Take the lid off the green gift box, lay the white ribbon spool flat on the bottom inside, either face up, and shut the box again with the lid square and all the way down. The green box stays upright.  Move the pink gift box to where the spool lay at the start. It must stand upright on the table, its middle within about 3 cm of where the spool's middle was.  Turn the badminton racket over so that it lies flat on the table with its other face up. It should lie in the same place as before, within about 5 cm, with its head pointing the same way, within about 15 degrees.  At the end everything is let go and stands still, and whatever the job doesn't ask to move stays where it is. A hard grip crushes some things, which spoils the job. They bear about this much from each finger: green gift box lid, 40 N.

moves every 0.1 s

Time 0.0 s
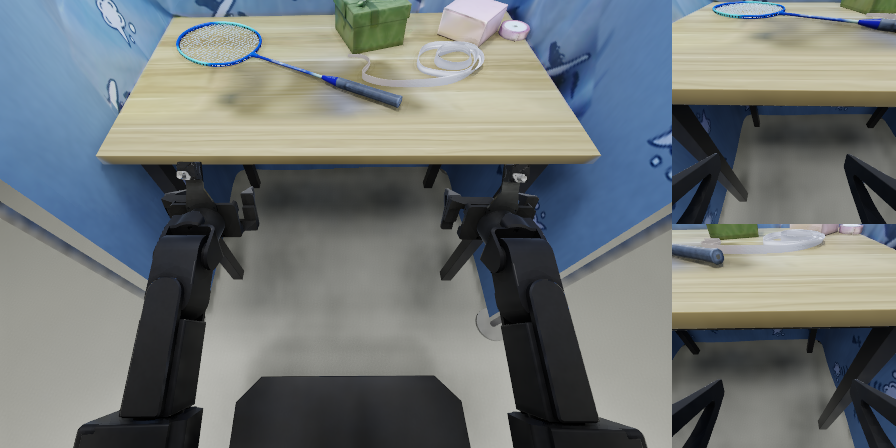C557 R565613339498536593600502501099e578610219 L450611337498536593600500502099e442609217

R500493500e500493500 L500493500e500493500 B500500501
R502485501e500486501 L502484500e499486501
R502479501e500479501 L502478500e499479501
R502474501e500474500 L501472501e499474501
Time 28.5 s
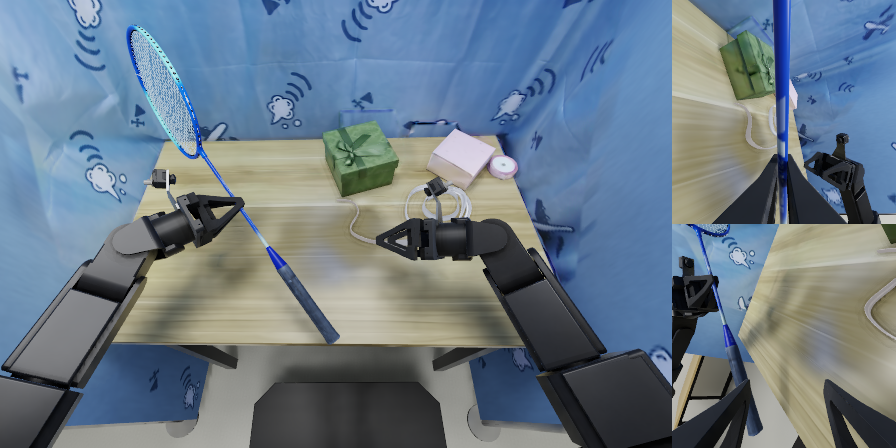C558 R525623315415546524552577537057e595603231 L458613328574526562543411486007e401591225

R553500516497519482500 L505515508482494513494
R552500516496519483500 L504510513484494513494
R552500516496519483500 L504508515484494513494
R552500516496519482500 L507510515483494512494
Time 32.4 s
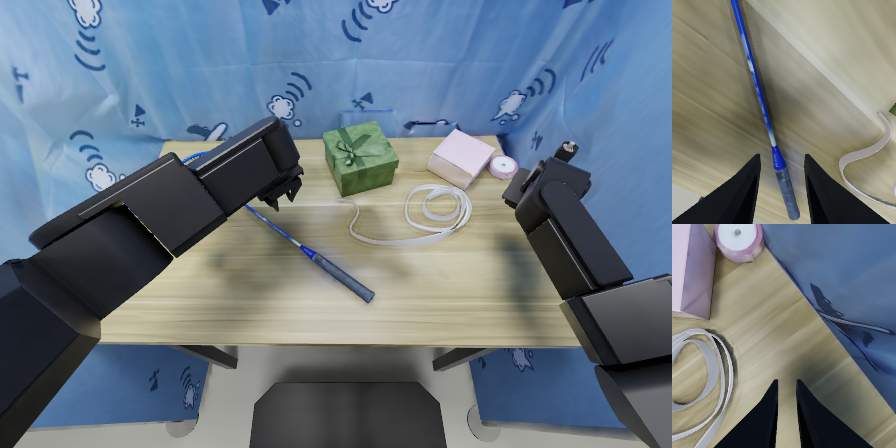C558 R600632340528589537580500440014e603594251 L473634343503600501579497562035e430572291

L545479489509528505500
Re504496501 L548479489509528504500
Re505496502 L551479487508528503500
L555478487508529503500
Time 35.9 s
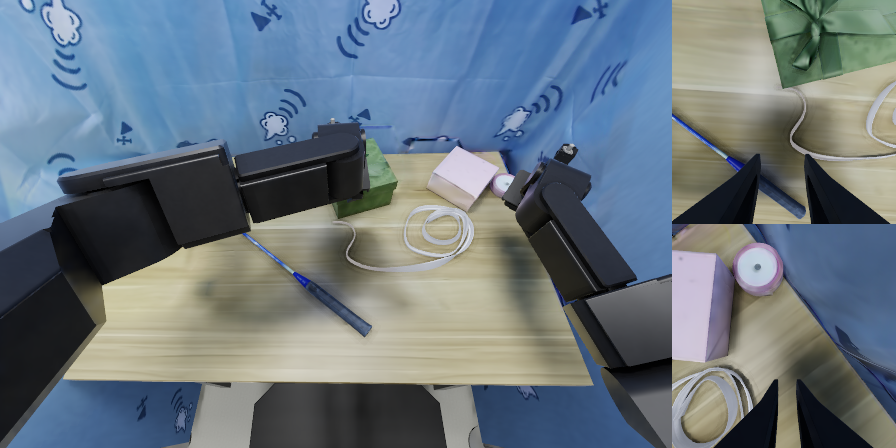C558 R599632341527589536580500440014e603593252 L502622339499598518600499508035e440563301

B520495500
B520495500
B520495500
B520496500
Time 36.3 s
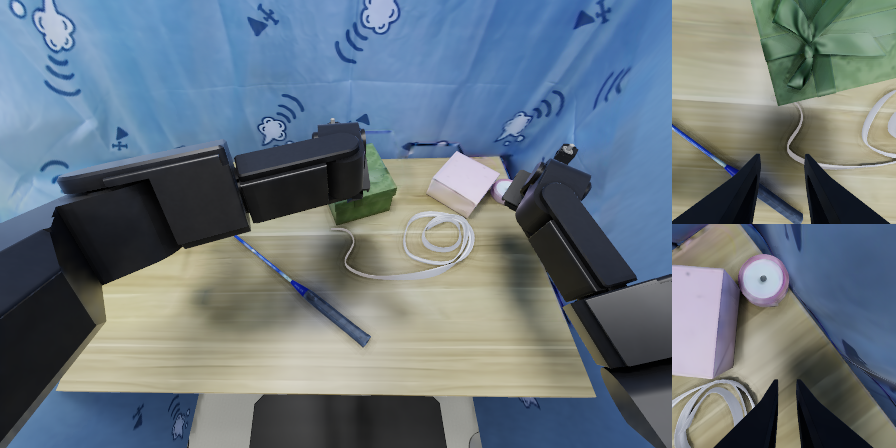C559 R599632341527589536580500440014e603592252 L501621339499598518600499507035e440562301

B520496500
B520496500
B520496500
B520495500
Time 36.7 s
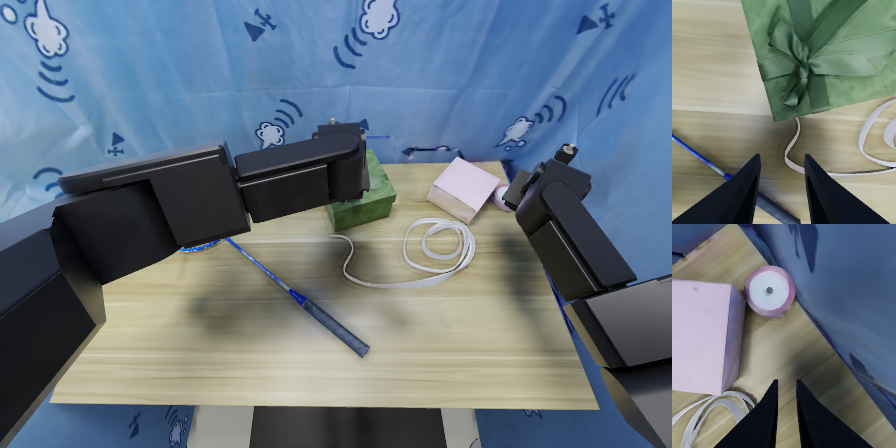C558 R598631341527589536580500440014e601592252 L500620339499598518600499507035e438561302

B520495500
B520495500
B520496500
B520496500
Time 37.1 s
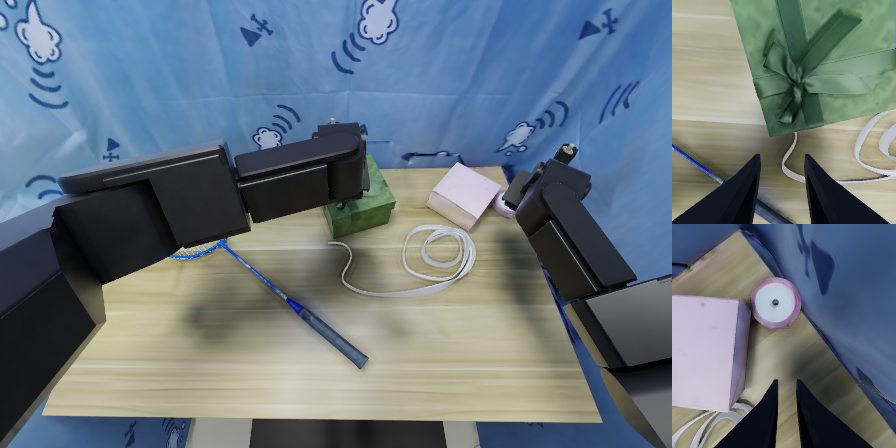C558 R596632342527589536580500440014e599593253 L498622341499598518600499507035e437563303

B520496500
B520496500
B520495500
B520495500
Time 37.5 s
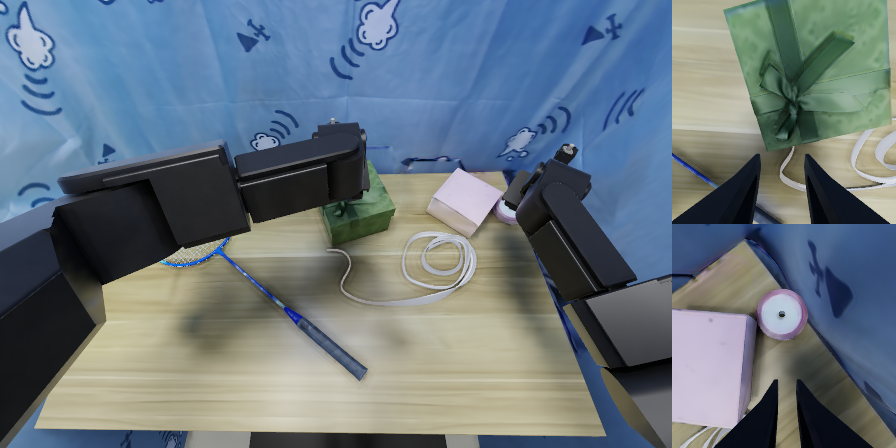C558 R597627338527589536579500439014e600587249 L499616337500598518600499506035e437557300

B520495500
B520496500
B520496500
B520496500
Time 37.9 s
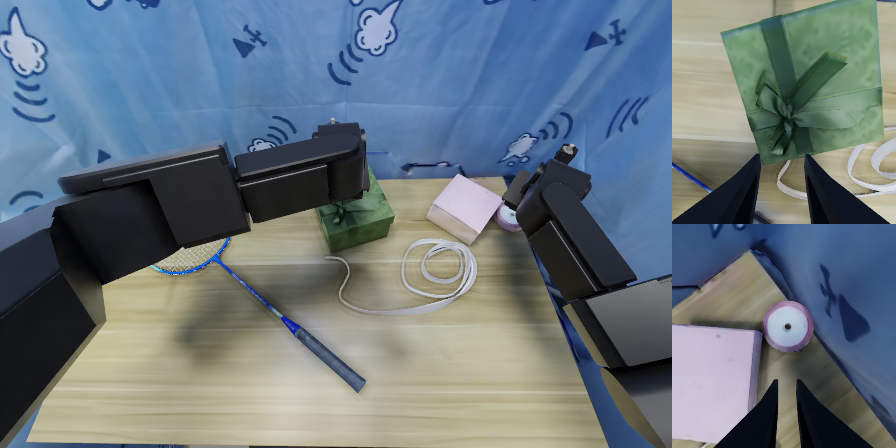C558 R599633343527589536580500440014e603594254 L501622341499598518600499508035e440563302

B515496500
B510497500
B506498500
hold
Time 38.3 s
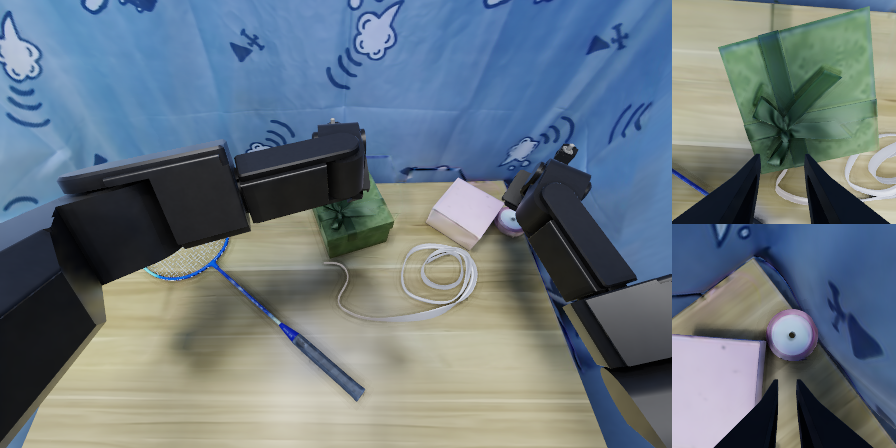C558 R596633342527589536580500440014e600594254 L498622340499598518600499508035e436564303

hold
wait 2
R504511507501500498500 L501511500
R508522513502499497500 L501523501501500501500
R507534506 L499528498
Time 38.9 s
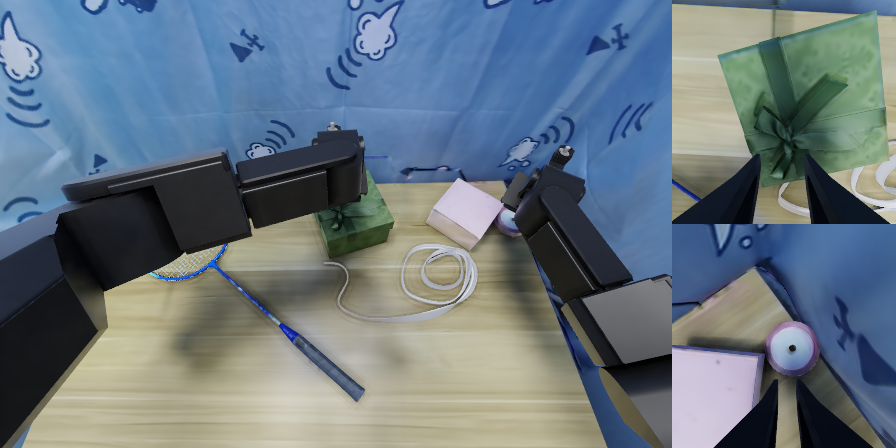C558 R598638345530587540581499442014e599594254 L497627341498598520600501507035e437566301

R502533504499501501500 L503524495
R496527506 L505513499
R494524505498502502500 L503511499
R486515512498498502500 L502512498
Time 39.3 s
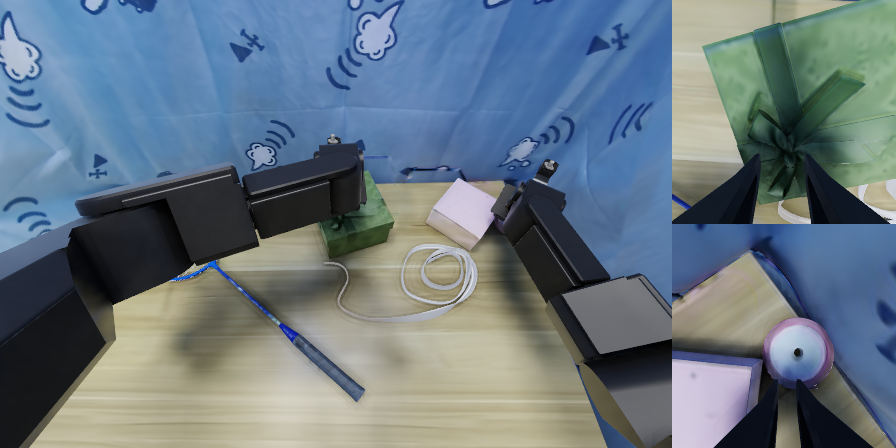C558 R598647347529587540582499443014e595596255 L497632341498598519600501507035e438570299

R482505518499494501500 L503512497
R480500522500491501500 L504508497
R478502521499489501500 L504504497
R476503518499489501500 L504502498
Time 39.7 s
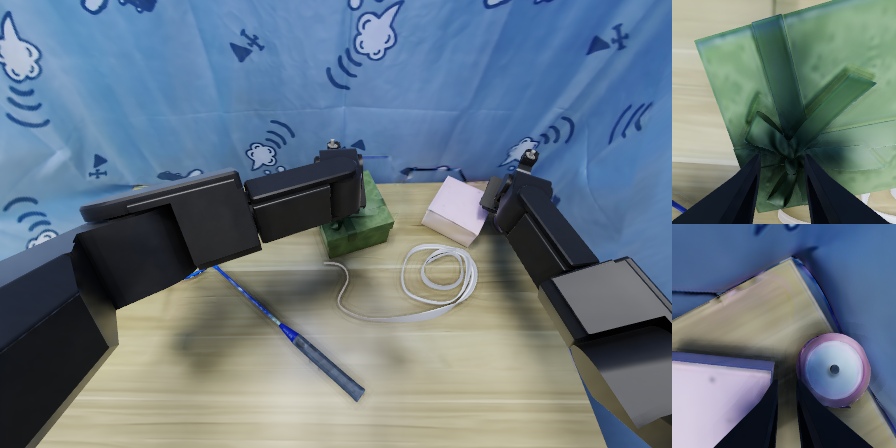C558 R592647355524587544589499454014e593594260 L497635341497598519600501507035e438571298

R474503517499489501500 L504502498
R472503516499489501500 L504502498
R471502516499489501500 L504502498
R470502514499489501500 L503501498
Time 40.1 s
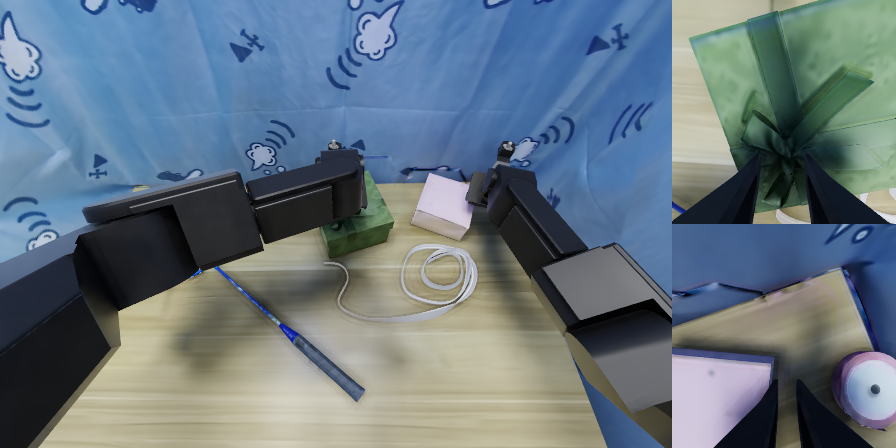C558 R583648361516587547595499469014e592593265 L498635341498598518600501507035e439571298

R471502512499489501500
R470502511499490501500
R470502510499490500500
R478501507499494501500
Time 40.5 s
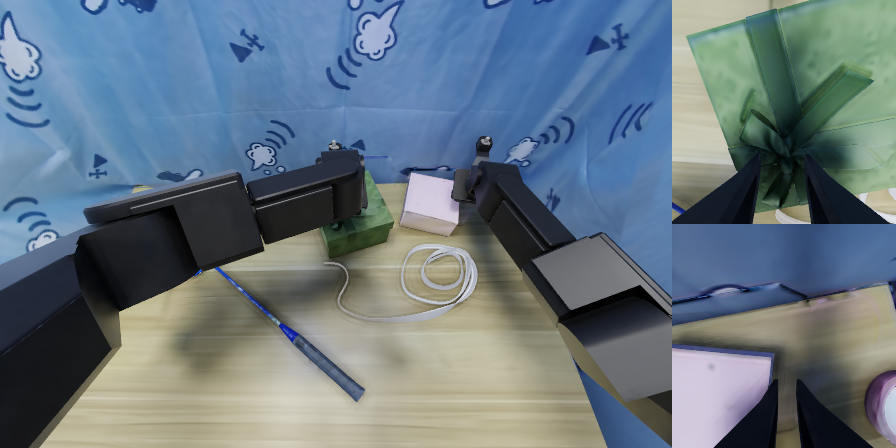C558 R575648364510587548598499482014e591592268 L498635341498598518600501507035e439572298

R488501503
R504496499500501500500
R514492497500502500500
R518490494503512498500
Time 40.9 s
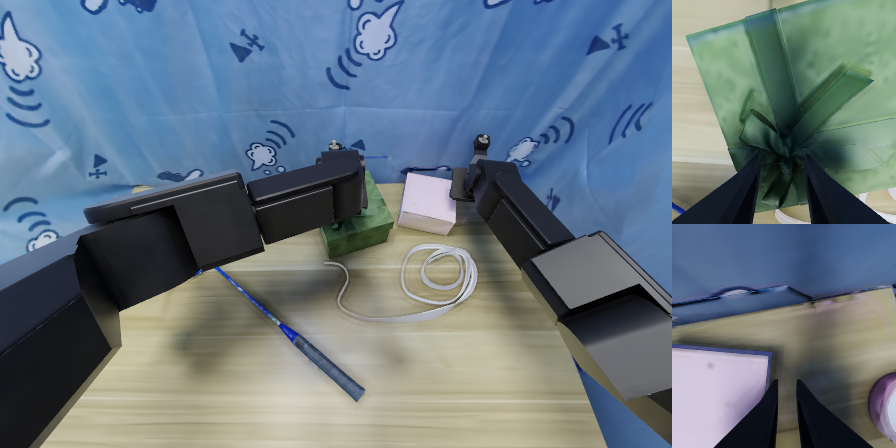C558 R576646364512587548598498479014e590592268 L498635341498598518600501507035e439572298

R523488493506522495500
R511496488506522495500
R499502487505521497500
R497501489505521498500
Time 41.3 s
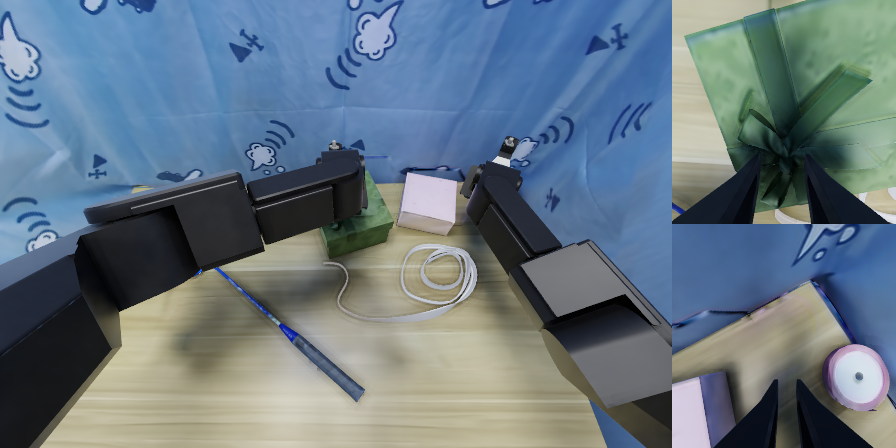C558 R585643361534581547586494450014e586595267 L498635341498598518600501507035e439572298

R503500490506521497500e468512499
R508502488505522496500e468509501
R508509484503524498500
R508508486502524496500
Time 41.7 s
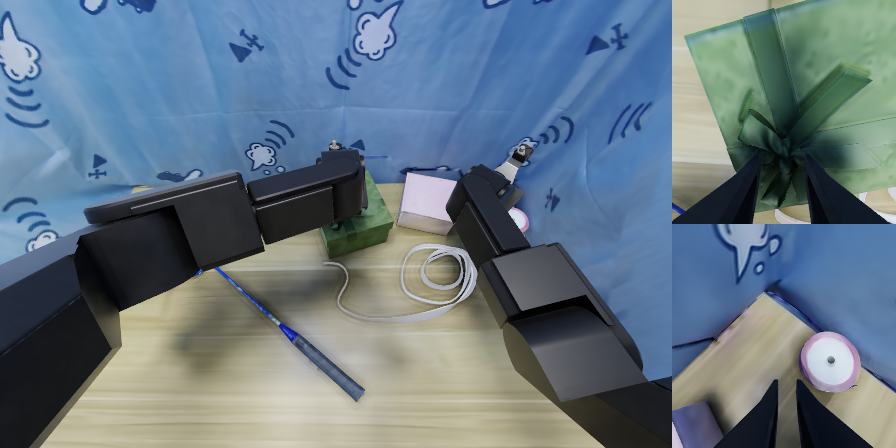C558 R590642355556573539561495421014e574598268 L498635341498598518600501507035e439572298

R508505487503524496500
R506499493504523497500
R506500492504523498500
R504505492502519499500
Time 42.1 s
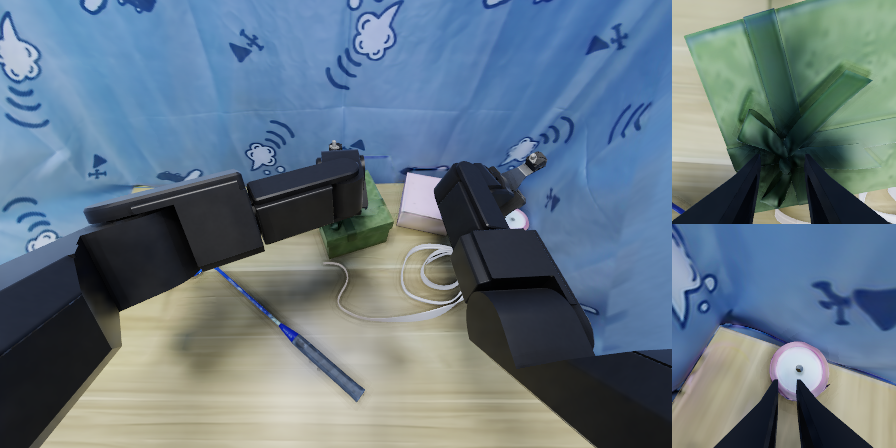C558 R597640352573564523531499405014e563598272 L498635341498598518600501507035e439572298

R499507492501515501500
R496506495500508502500
R493505499499502503500
R493504501
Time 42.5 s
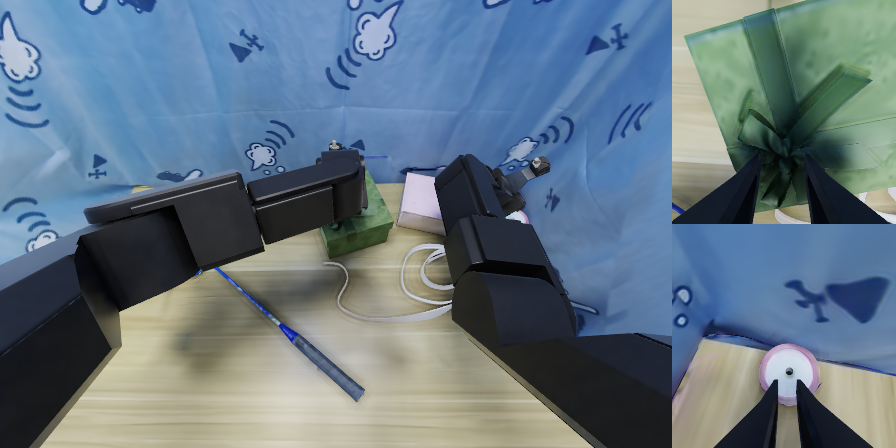C558 R598641350576563516521500402014e559596275 L498635341498598518600501507035e439572298

R493503501
R493503501
R493502501
R494501501
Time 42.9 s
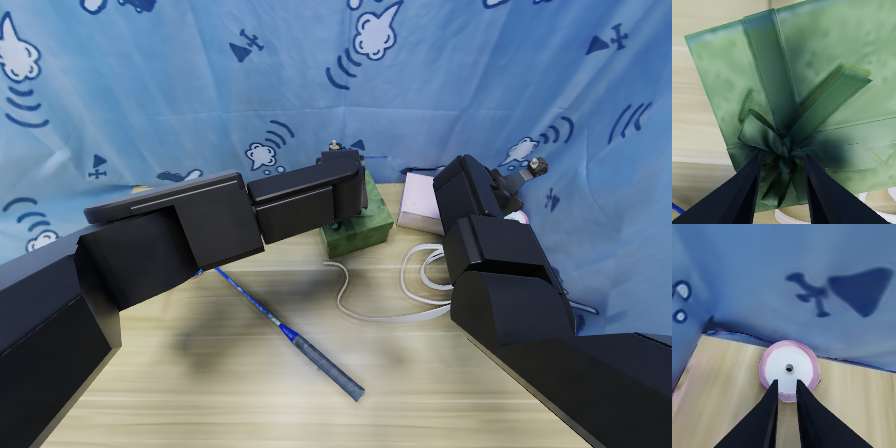C558 R597642350575564516521500402014e559596275 L498635341498598518600501507035e439572298

R496500502
hold
hold
hold
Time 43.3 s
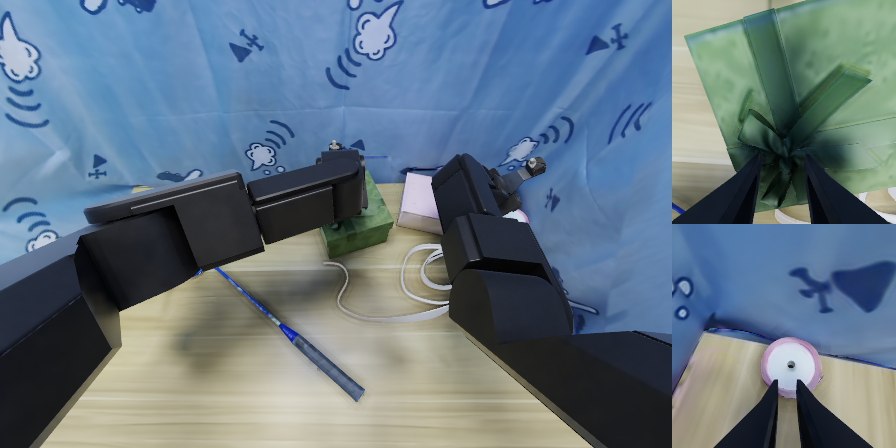C558 R597642350575564516521500402014e558596276 L498635341498598518600501507035e439572298

hold
R503506500500501500540
R506512500500502499540
R508515498499502500540
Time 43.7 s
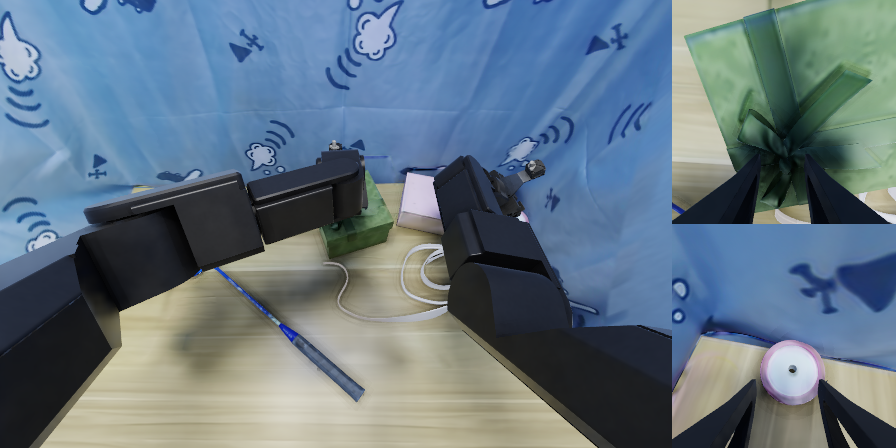C558 R598644351576563516520501402048e558595276 L498635341498598518600501507035e439572298

R507517497499502501540
R509516497499502500533
R510516498499503500516
R511514498
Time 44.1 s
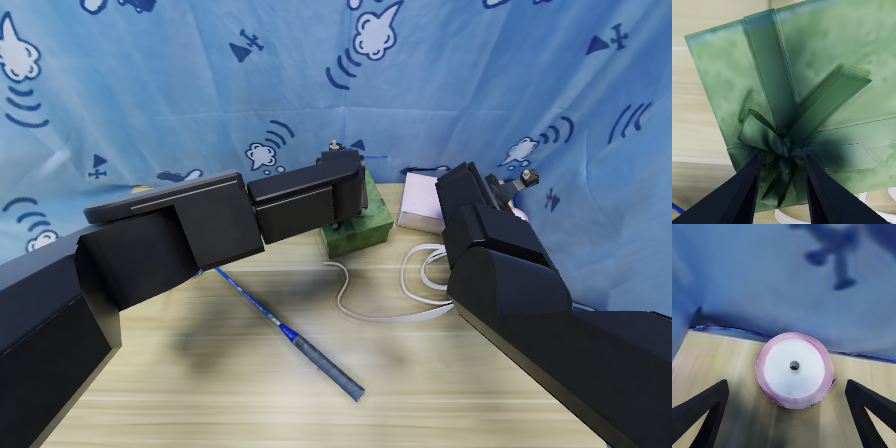C558 R599650351576563515518501402091e557594279 L498635341498598518600501507035e439572298

R513513497
R516512495498502499500
R516511496498502499500
R515511498
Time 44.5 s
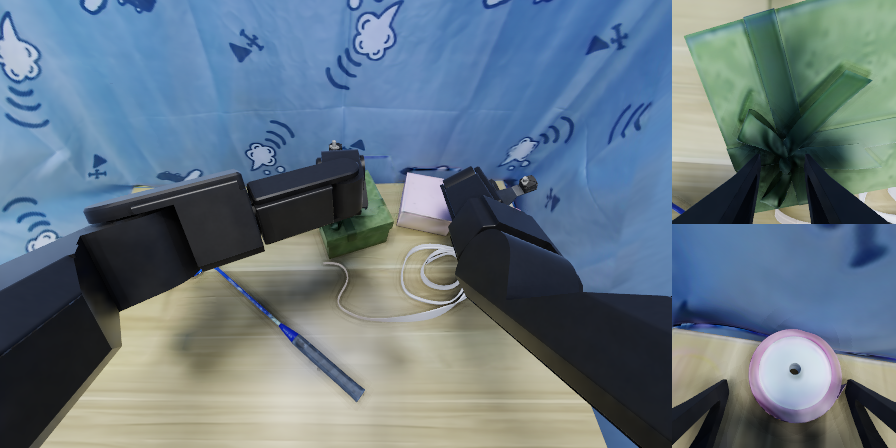C558 R601656351576563514518501402091e560591282 L498635341498598518600501507035e439572298

R514511496
R512507494
R509503495
R508499498
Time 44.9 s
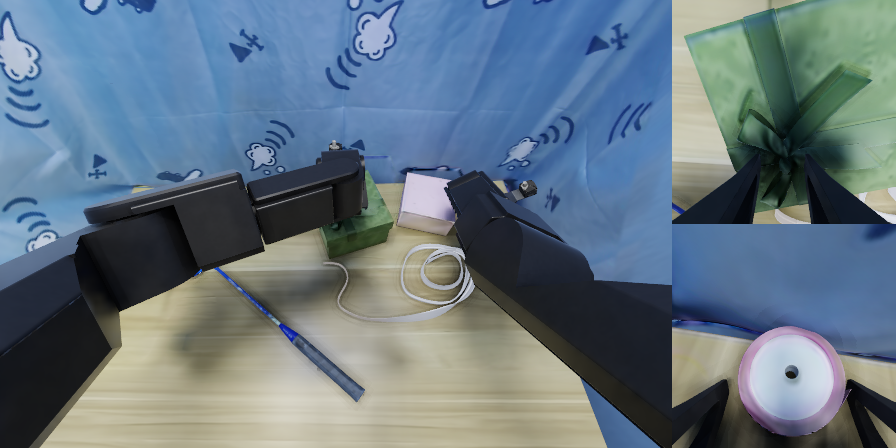C558 R602659350576564513517499402091e563589284 L498635341498598518600501507035e439572298

R509497499
R509497499
R509496499
R508497499
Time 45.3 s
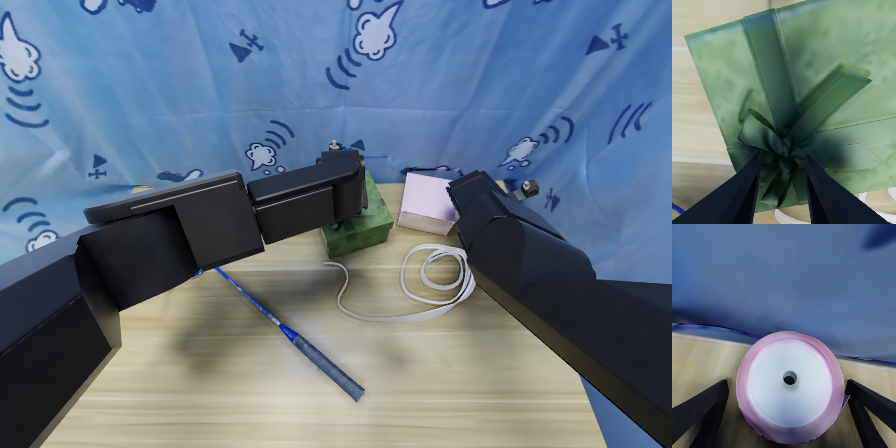C558 R604659350576564513517499401092e563589284 L498635341498598518600501507035e439572298

R505497500
R502498500
R501498501
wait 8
R502500499500500500494 L501499500500501500494
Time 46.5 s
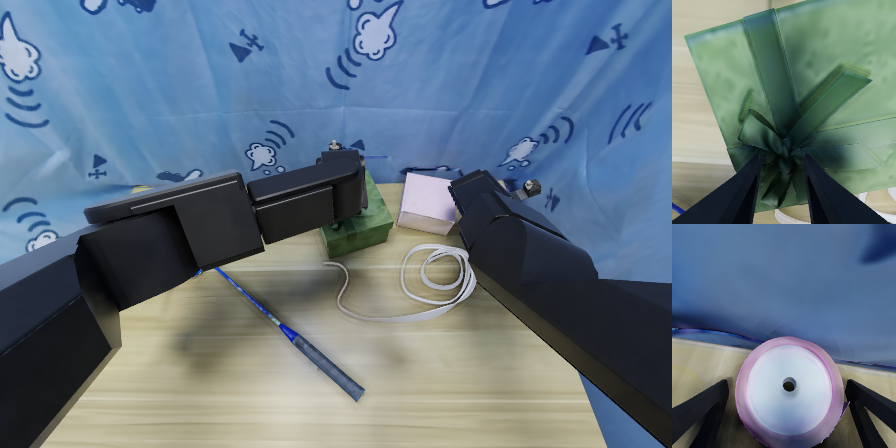C558 R605659350576563513517500401091e564589284 L498635341498598518600501507034e439572298

R503500499500500500494 L501498500500501500494
R503500499500500500488 L501498501500500500488
R501500499500500500488 L500498501500500500488
R500500499500500500488 L501498501500500500488
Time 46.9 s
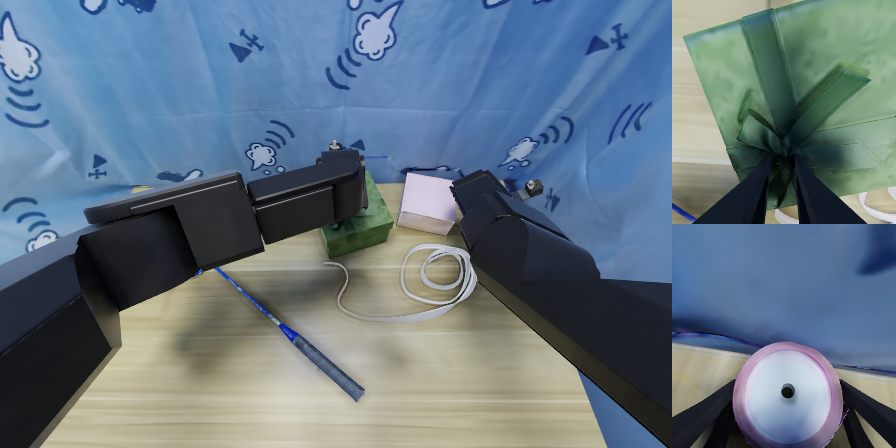C558 R606658350577563512516500401075e564589284 L498635341498598518600501507018e439572298

R499500499500500500488 L501498501500500500489
R499500499500500500494 L501498501500500500491
R499501499500500500494 L501498501
R499500499500500499494 L501498501
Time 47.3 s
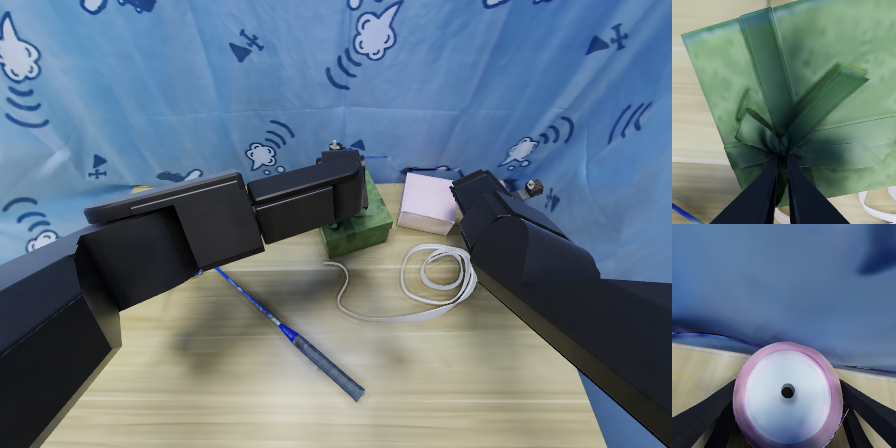C558 R606658350577563512516500401075e564589284 L498635341498598518600501507008e439572298

R498501498500500500504 L501498501
R498501499 L501498501
R499498501
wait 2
R501498502
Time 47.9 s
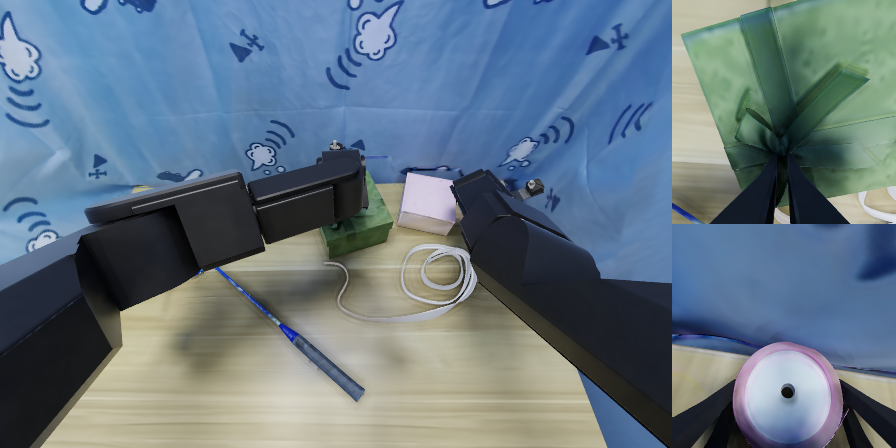C558 R606658351577563513516500401075e564589284 L498635341498598518600501507008e439571298

R500498501
R499501498
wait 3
R496492501 L499495501
R493484501 L498491502
R486474502500496499500 L497488504
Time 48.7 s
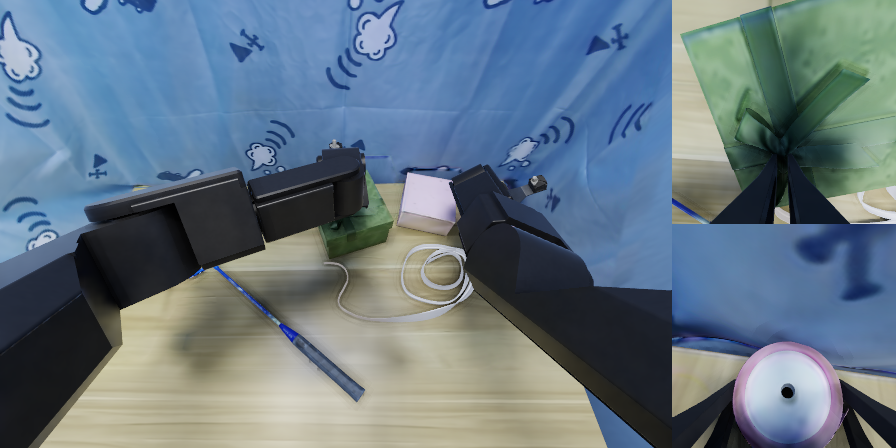C558 R604654350576565511515499401075e562591282 L498634341498599517600501508008e439571299

R481469502500495499500 L496486505
R476456504501490499500 L495485504
R472446505500486500500 L496485503
R466446508502481498500 L497485503
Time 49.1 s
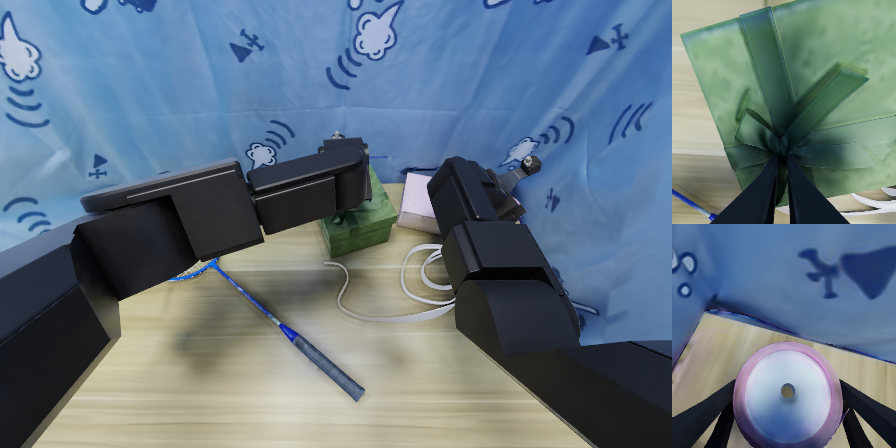C558 R591640349570569518530495405075e561597274 L500629341499599516600499507008e439568300

R466454507500478499500 L495485503
R462471505498475499500 L493485503
R456485505497473500500e505508484 L492485504
R449496501494474502500e492511482 L490479504
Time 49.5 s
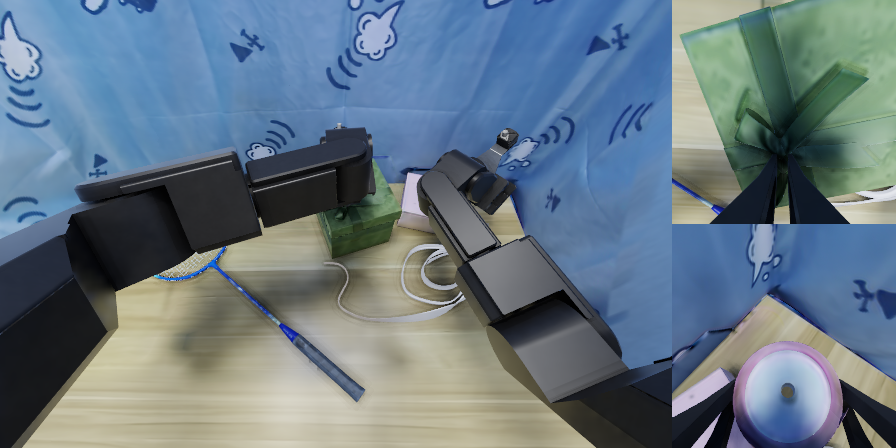C558 R575629352559571538562490422075e570598270 L501624340500599516600499507008e439565302

R443502498494477507500 L490472504
R444497502495475504500 L475472502
R445494502495475504500 L459477498
R446496501495475504500 L438491491
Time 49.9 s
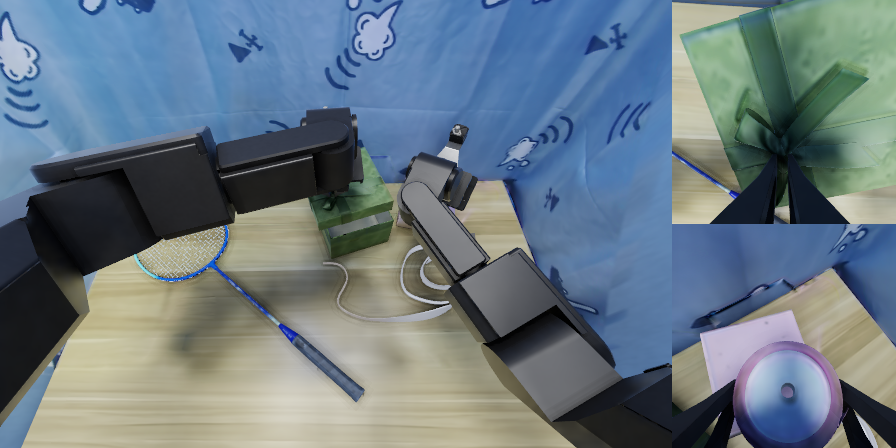C558 R552629353538579549586489450075e568600267 L492616340500598517600499507008e430559302

R447498500494475504500 L431497488e435489480
R447498500494476504500 L430501483e434491473
R448496502494476504500 L431502482
R447495502494475504500 L432505479
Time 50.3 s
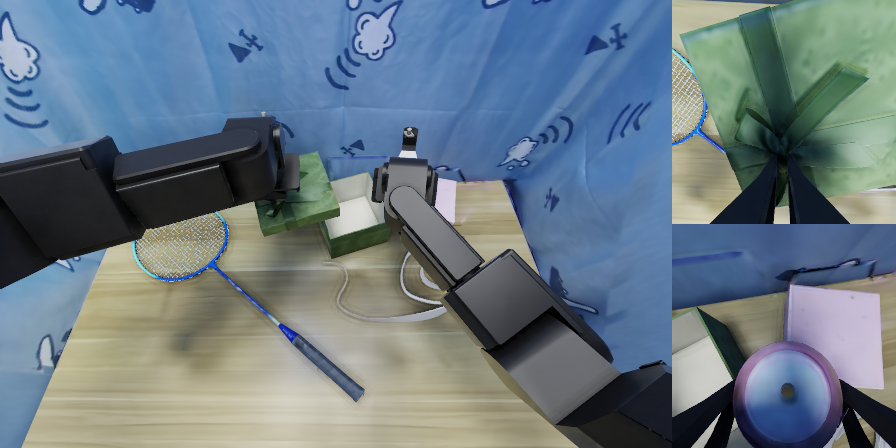C558 R531631352515586548598491485075e567599269 L466616335498598519600500506008e407556293

R445490506496475504500e489492515 L432505478
R444488508496476505500 L443502482
R443491506494476505500 L454501486
R457495506495481502500 L477501490
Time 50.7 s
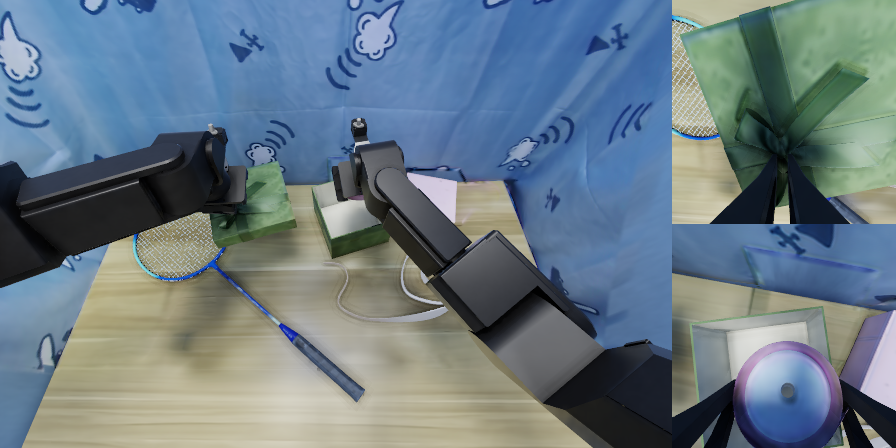C558 R508627353491589544598499522075e563596275 L447617330498598518600501506008e392554281

R470500505496486501500 L489501493
R486504502497493500500 L496500495
R498504502 L496500495
R501502502 L496500495
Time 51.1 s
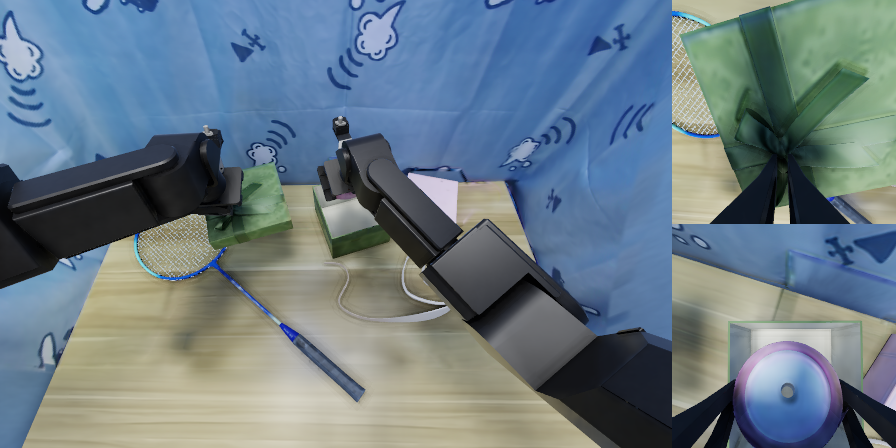C558 R502627353486591540595501531075e561594278 L447617330498598518600500506008e390554280

R501502502 L496500495
R501501503 L494500496
R501501502 L495500498
R500500502 L498500499
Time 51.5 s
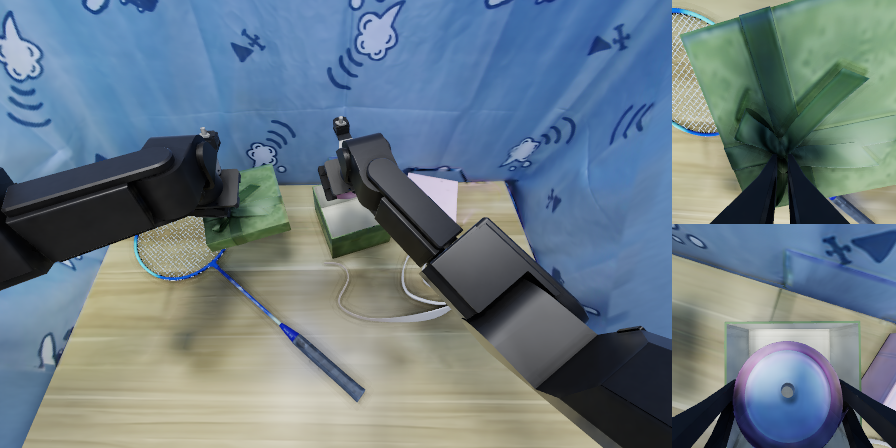C558 R503627354487591540595500531075e561594278 L446617329498598518600501507008e390554279

hold
hold
hold
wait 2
R502509503
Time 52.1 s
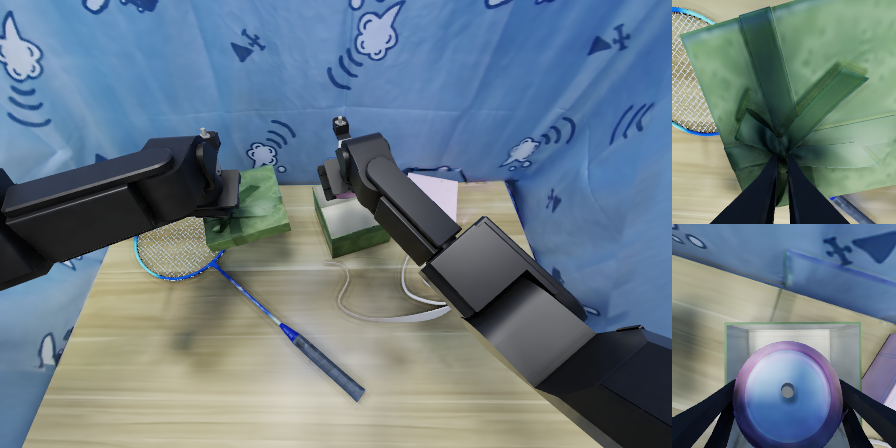C558 R502628354487591540595500531075e561594278 L446617329498598518600500507008e390554279

R504518506
R506529504
R505533502
R503537498
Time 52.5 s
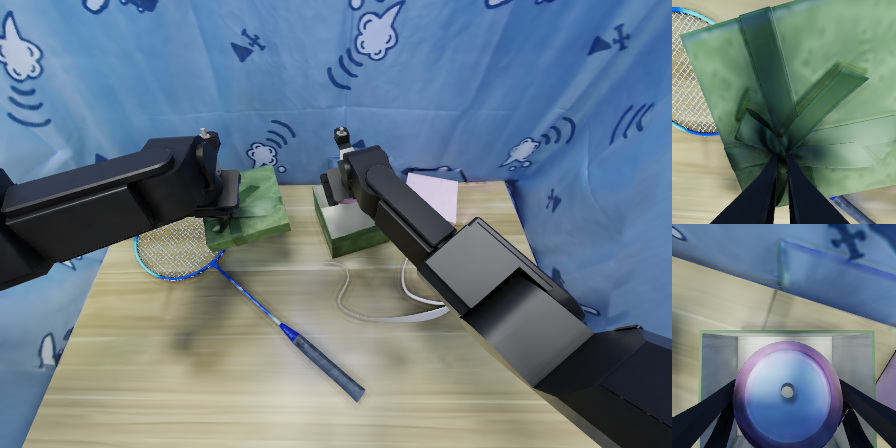C558 R503637357487590542595499532075e560594278 L446617329498598518600501507008e390554279

R502540495497500500500
R503541494497500500500
R504542494497501500500
R504534492496502500500
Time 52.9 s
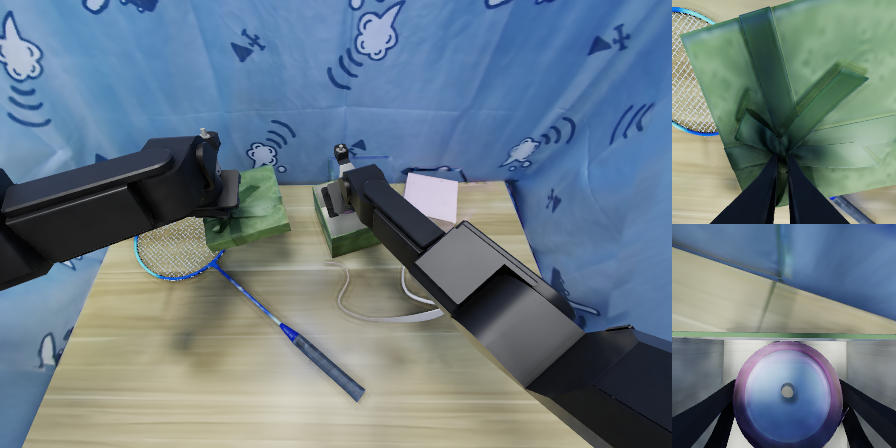C558 R503649358487590542595499532075e558594278 L446617329498598518600501507008e390554279

R503526491496502499500
R502517492e501499500
R502515491e504500499
R505513492
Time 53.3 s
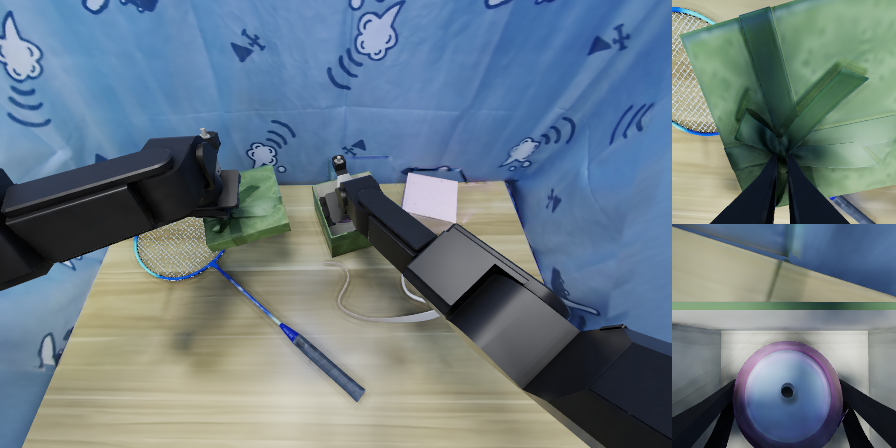C558 R501654356486590541595500531075e557594279 L446617329498598518600501507008e390554279

R508515491
R509512493
R509511493
R508511493
R508511492
R508511492
R508511493
R508511493
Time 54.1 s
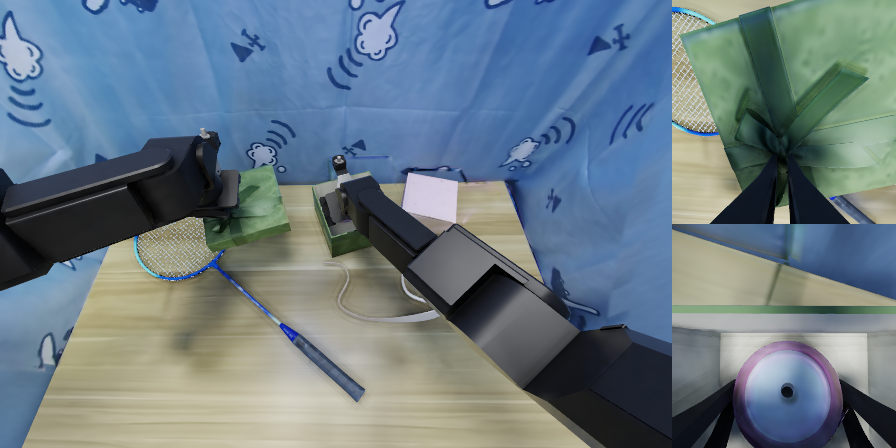C558 R501654357486590542595500532075e557594279 L446617329498598518600501507008e390554279

R508511493
R508511493
R508510493
R508510493
R508510493
R508510493
R508510493
R508510493
R508510493498500499514
R508510493498501499505
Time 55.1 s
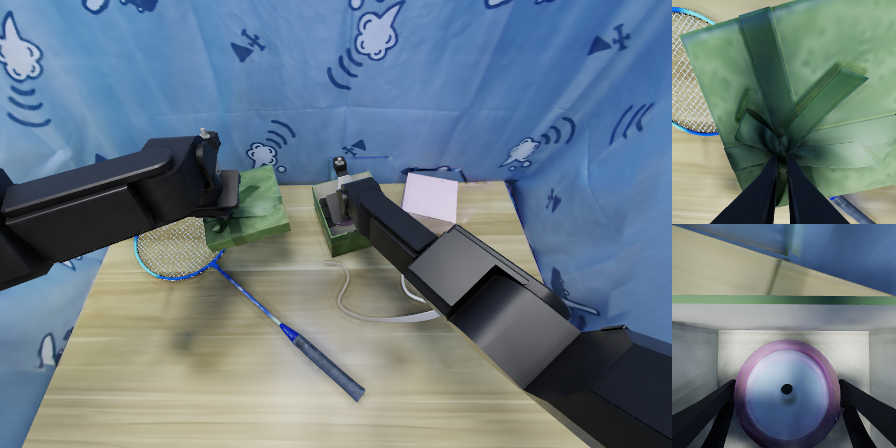C558 R502655356486590541595500532078e557594278 L446617329498598518600501507008e390554279

R507508495
R499496502
R495491505
R495492505
